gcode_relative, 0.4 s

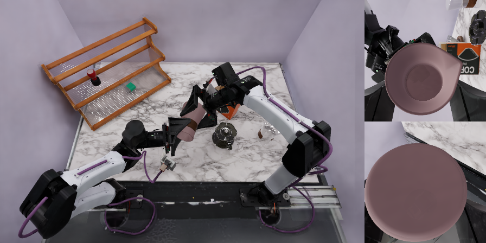R 248 4 231, -7 79 -61, -21 -61 -76, 89. L 212 18 231, 9 -100 -1, -1 1 -100, 68. Camera -112 44 852, 49 -1 -87, -1 -100 0

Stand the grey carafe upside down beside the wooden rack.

T1 G91 G1 X0.1 Y0.0 Z-0.3 A0.0 B0.0 C0.0 S38.8
T2 G91 G1 X0.0 Y0.0 Z0.0 A0.0 B0.0 C0.0 S27.0
